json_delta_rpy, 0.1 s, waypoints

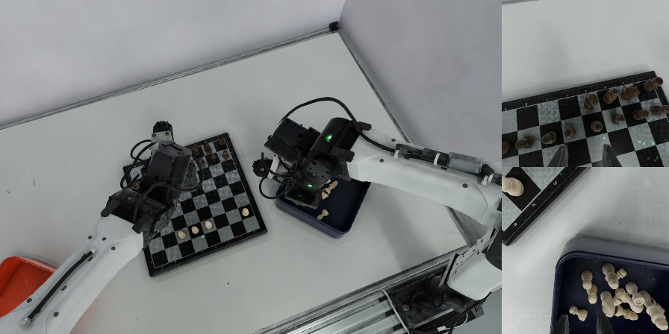R 300 -190 100, 7 6 -100, 76 -65 2, 22. L 452 45 109, 67 -17 -73, -23 -97 2, 26. Camera 127 -12 771, 36 -14 -92, -36 -93 0

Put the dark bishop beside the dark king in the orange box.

{"right": {"position": {"x": -4.2, "y": -8.0, "z": -4.5}, "rotation": {"roll": 1.3, "pitch": 0.1, "yaw": 0.5}, "grip": 0.23}, "left": {"position": {"x": 10.0, "y": -14.2, "z": -2.1}, "rotation": {"roll": 1.5, "pitch": -0.6, "yaw": 2.9}, "grip": 0.27}}
